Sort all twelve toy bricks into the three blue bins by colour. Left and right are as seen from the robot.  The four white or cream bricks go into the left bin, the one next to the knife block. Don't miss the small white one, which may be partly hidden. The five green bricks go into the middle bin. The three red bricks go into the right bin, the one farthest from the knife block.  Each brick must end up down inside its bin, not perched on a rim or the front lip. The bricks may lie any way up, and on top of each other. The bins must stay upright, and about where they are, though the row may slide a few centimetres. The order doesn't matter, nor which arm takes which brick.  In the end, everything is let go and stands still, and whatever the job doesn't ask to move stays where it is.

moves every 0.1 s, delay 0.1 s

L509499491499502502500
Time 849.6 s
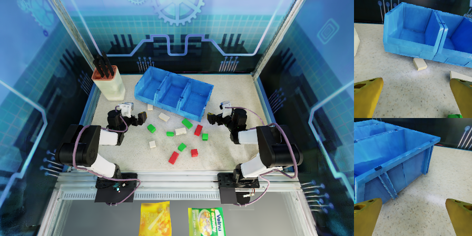C559 R556691375461540583591504541097 L440692374534539585594481471096

L518499483497504504500
L531499469495507506500
L538499460495509508500
L543504452493509511500
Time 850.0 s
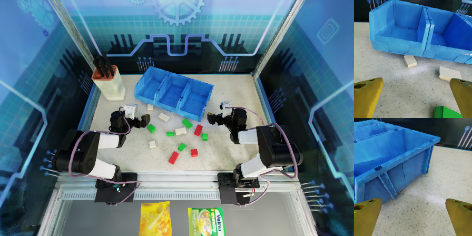C559 R556691375461540583591504541097 L451689367541541581591483463096

L543510448491508512500
L542513446490506513485
L538515447489504514485
L536516448489502514476
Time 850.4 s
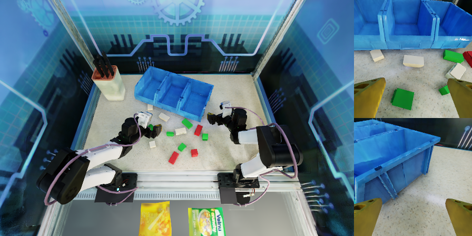C559 R556691375461540583591504541097 L471689349550550571584490447082

L534514452490501514483
L537506458492500513481
L540499463494500511489
L537503468494500511495
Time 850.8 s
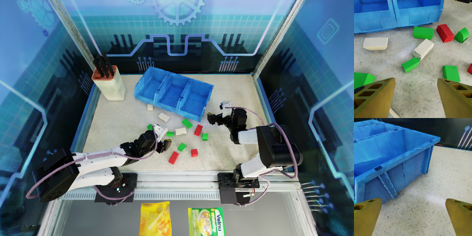C559 R556691375461540583591504541097 L485693332551563559579494439058

L532508472494500511500
L524510481496499510500
L520510488497498507500
L512507497499497504500
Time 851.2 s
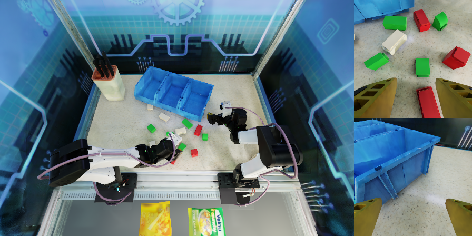C559 R556691375461540583591504541097 L498697321547572551575498433055

L507504502501496502500
L504499505502496500500
L505494505502497499500
L506492505502497498500
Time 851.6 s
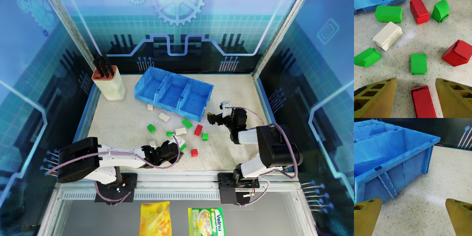C559 R556691375461540583591504541097 L499701320544575550575500434055

L506491505503497498500
L506491505503497498500
L506492505503498498500
L504493504
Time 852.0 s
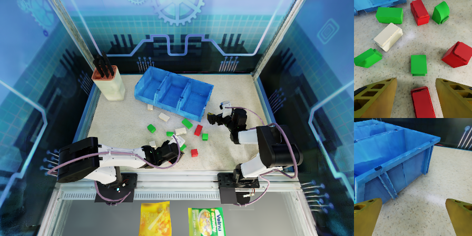C559 R556691375461540583591504541097 L500700320544574551576500435055

L502496503
L501498502
L501498501
hold
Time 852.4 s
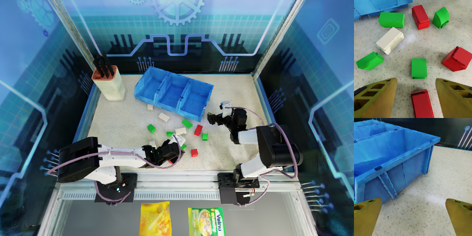C559 R556691375461540583591504541097 L500699321544573553577500436055

hold
L506506501
L510512502
L514522507
L516527511500499499500
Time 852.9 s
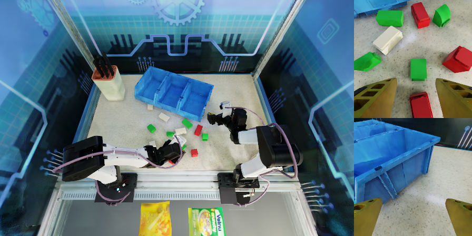C559 R556691375461540583591504541097 L502703322542574552577502436055

L515522512
L514513511501500497500
L510503510501500496500
L506500508500500497500
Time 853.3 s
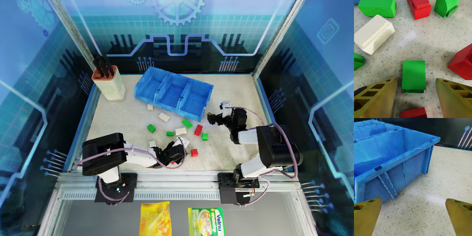C559 R556691375461540583591504541097 L506710324543573553577501436055

L501501505
L500502504
L499502503
L499503503
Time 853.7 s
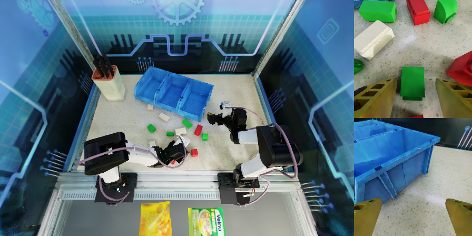C559 R556691375461540583591504541097 L507709325543573553577500437055

L499503502
L499503501
hold
hold
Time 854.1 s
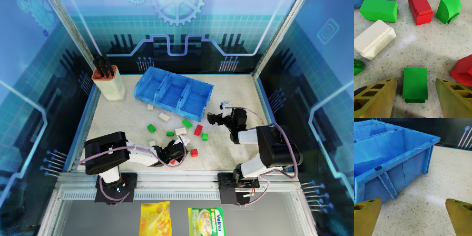C559 R556691375461540583591504541097 L507710325543573553578500437055

hold
hold
hold
hold
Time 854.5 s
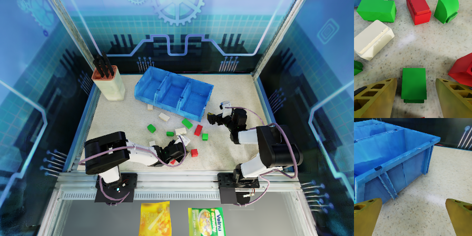C559 R556691375461540583591504541097 L507710325544573552577500436055

L499500500500500500470
L499501500500500500470
L499501500500500500485
L499501500500500500495
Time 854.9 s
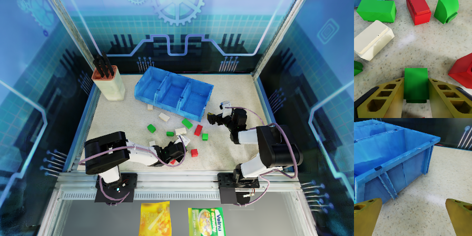C559 R556691375461540583591504541097 L507710325544573552577500436031

L498501499500500500495
L498501499500500500495
L498501499500500501470
L498502499
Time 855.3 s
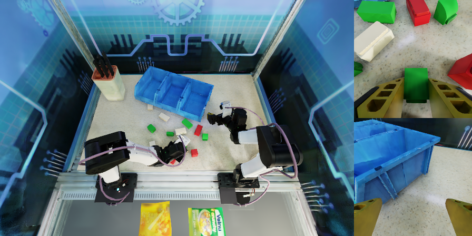C559 R556691375461540583591504541097 L507710325544573552577499436031

L498502499
L498502499
L498502499
L498493499
L498485499
L497469501
L499452503
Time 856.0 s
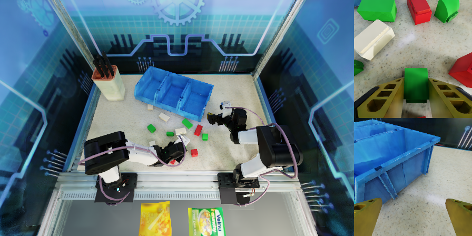C559 R556691375461540583591504541097 L506709325543574552577501436031

L500448509
L498455514
L493474511
L492485507
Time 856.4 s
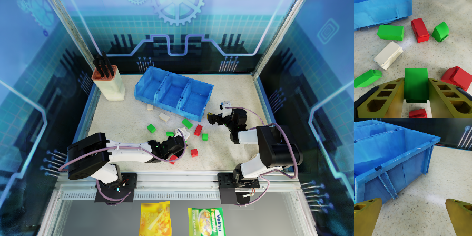C559 R556691375461540583591504541097 L505696329544572554578500437031

L498487502
L503484501
L506482502501501497490
L506481502501501496490
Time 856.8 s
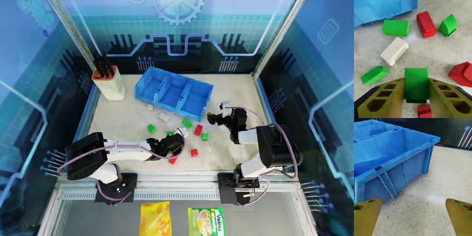C559 R556691375461540583591504541097 L503698329541575552577502436031

L506481502501501496490
L506481502501500496490
L506484503501500496490
L503492502
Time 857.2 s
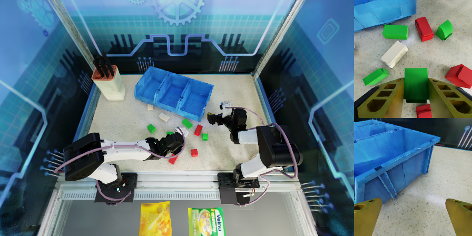C559 R556691375461540583591504541097 L505693329544573552577500436031

L500499500
hold
hold
hold
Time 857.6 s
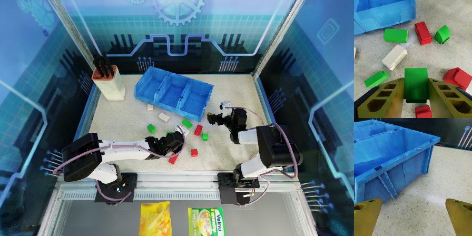C559 R556691375461540583591504541097 L505693330544573552577500436031

hold
L497495511500498500490
L493489522500496500490
L488481541501494500490
L486476552501493500490
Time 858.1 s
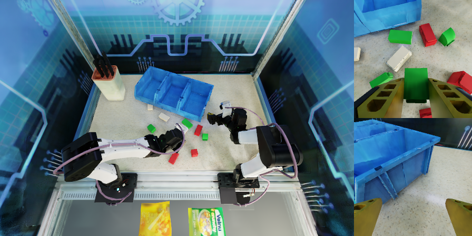C559 R556691375461540583591504541097 L503692334542573553579500439031

L483473561501494500490
L482475564500494501490
L482481565498495503490
L483489564496496505490
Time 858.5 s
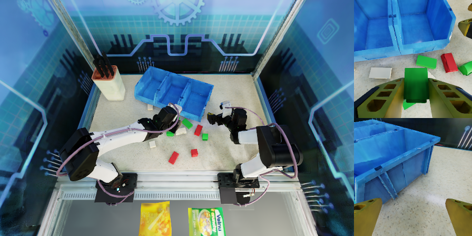C559 R556691375461540583591504541097 L496677360537569562587498451031

L484497565495497505490
L485501566495497505490
L489511568495496504490
L493520569495496503490
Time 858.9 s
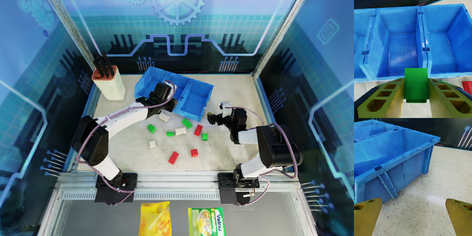C559 R556691375461540583591504541097 L490672382531570565591499458031

L501535567495497503490
L506547566496498503490
L513560559496500502490
L517568553497501502490
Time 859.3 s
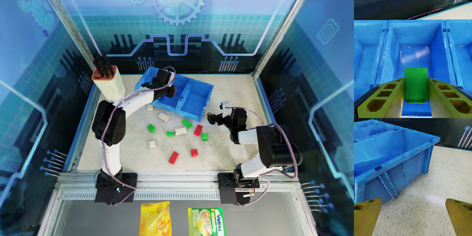C559 R556691375461540583591504541097 L489680408525572565593500464031

L518566546498502501490
L520560542
L517548536
L515539532502501499490
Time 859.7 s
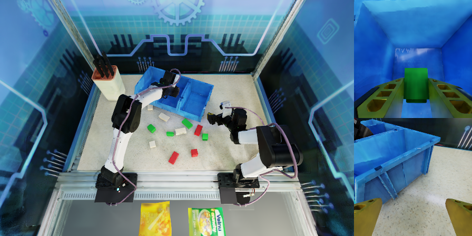C559 R556691375461540583591504541097 L493697419524575562593500463031

L511532524
L508529519
L505527512
L503526509
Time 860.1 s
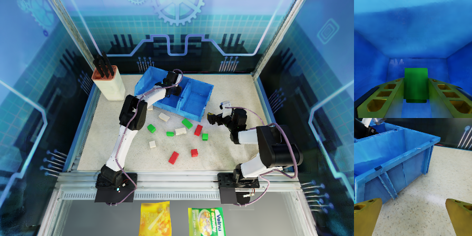C559 R556691375461540583591504541097 L497703427525573564593500463031

L502525506
L501524504
L500523502
L500523501
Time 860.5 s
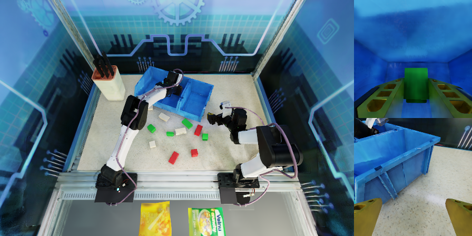C559 R556691375461540583591504541097 L498704428525572564593500463031

L500523501
L500523501
L500520501
L500512501
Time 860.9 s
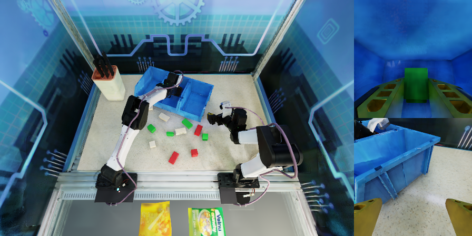C559 R556691375461540583591504541097 L497709427524574562593500463031

L501500503
hold
hold
hold
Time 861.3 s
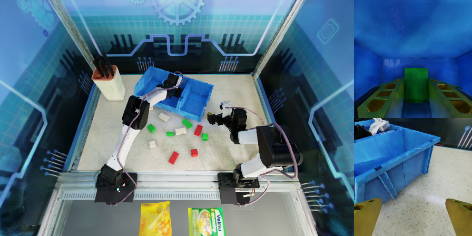C559 R556691375461540583591504541097 L497709428525574563593500463031

L501500500500500499514
L501500500500500499510
L500500500500500500509
hold
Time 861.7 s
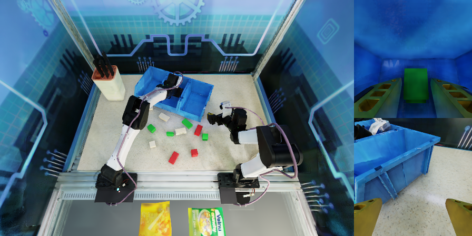C559 R556691375461540583591504541097 L498709428526573563593500462041

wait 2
L497488494
L495476487
L490456477
L487434468
L486414460500506502500
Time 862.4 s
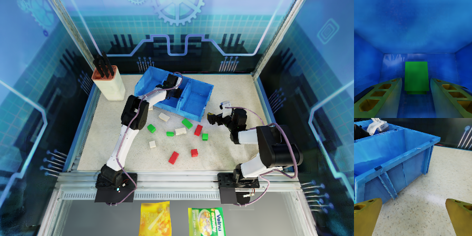C559 R556691375461540583591504541097 L495706424524575561593500462041

L487404454499511503500
L491421436494519508500
L493446419488525513500
L498483403484529517507
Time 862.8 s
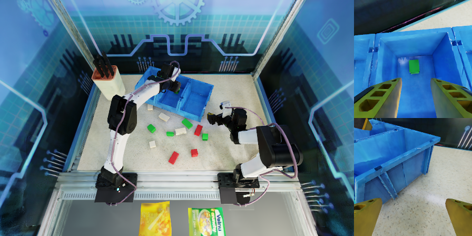C559 R556691375461540583591504541097 L493679415530573561589503454041

L503507394481532519507
L511525390481534519509
L514528393483534518506
L512529399484533516505
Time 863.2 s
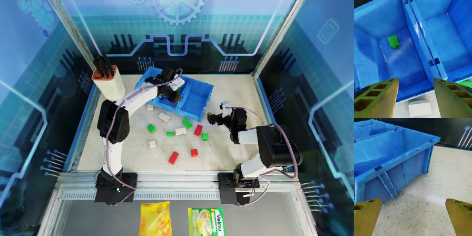C559 R556691375461540583591504541097 L495681389531586540571507429051

L510527403486532515500
L508525412486532515500
L505524419486532515500
L501521437488527513500
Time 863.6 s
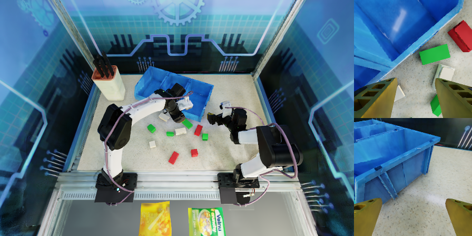C559 R556691375461540583591504541097 L503692362527595517540505408054

L496525449489521512500
L491526462490513510500
L488527470491508509500
L487520475492505507500
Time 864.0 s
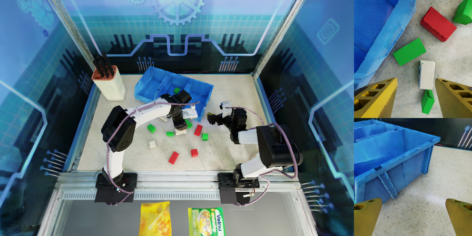C559 R556691375461540583591504541097 L505696355524597510525504403054

L489514477493503506500
L491510479494503505500
L491509479494503505500
L491509479494503505500
L491509479494502505500
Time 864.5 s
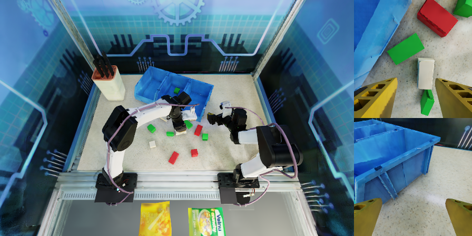C559 R556691375461540583591504541097 L504698354523597509524503403054

L492507482494502504500
L494503487496501503500
L495500493498500502500
L496499496
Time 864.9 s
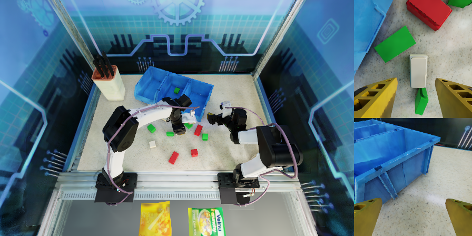C559 R556691375461540583591504541097 L503700350520598504522500402054

L498498498
L499497500
L500497501
L500497501
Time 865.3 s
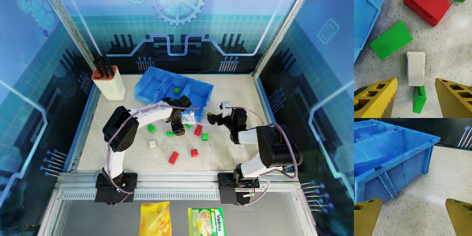C559 R556691375461540583591504541097 L502700349519598503522499402054

L501497501
L501497501
L501497501
L500497501
L500497502
L500497502
L501496502
L501497502
L500498502
L500499502
hold
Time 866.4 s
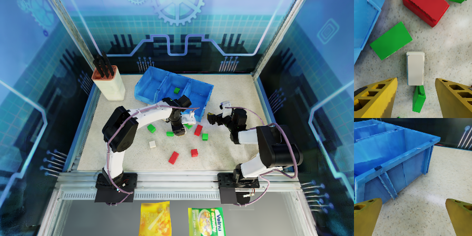C559 R556691375461540583591504541097 L503700349519598504522499402054

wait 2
L500506501
L500512501
L501522501
L504530502
L506529504
L506528504
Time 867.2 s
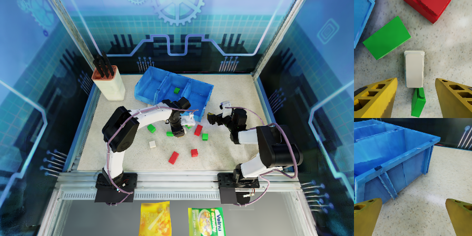C559 R556691375461540583591504541097 L502703349520598504522499402054

L505526502
L502525500
L501522499
L501521499
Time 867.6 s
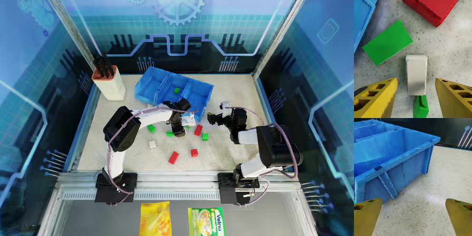C559 R556691375461540583591504541097 L503705350521598505522501402054

L500520499498500502489
L500520499498500502489
L499517498498500502494
L500509499
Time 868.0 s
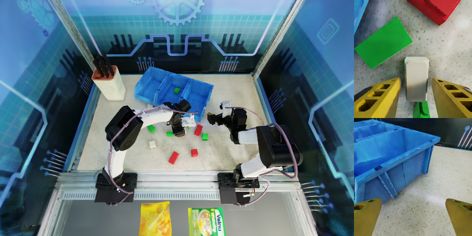C559 R556691375461540583591504541097 L503708350520598504522500402044

L501503500
hold
L500499501500500500482
L500500500500500500482
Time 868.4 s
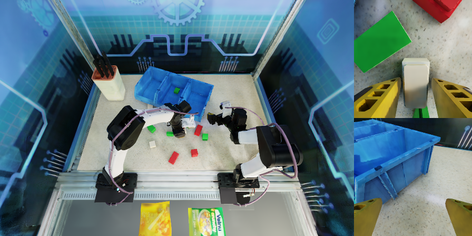C559 R556691375461540583591504541097 L503710349520598504522499402035

L500500500500500500490
L499500500500500500495
L499500500500500500495
L500500500500500500495
L499491500500500500470
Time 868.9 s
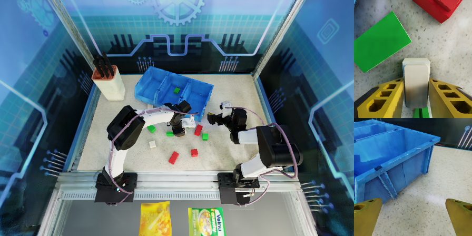C559 R556691375461540583591504541097 L503710349520598504522499402031

L499483500
L498467501501498499490
L498450503502496498490
L495444508503494496490
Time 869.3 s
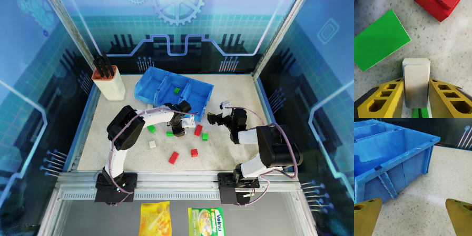C559 R556691375461540583591504541097 L503709349519598503522499403031

L492442513505493494490
L490453511505494495490
L488465510503495496490
L491474508502496497490
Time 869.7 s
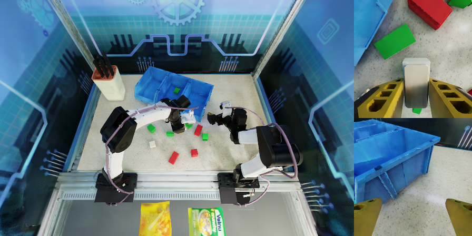C559 R556691375461540583591504541097 L502699351522597506527500404031

L494477506502497498490
L496477505503498498490
L497477506503498497490
L497477506503498497490
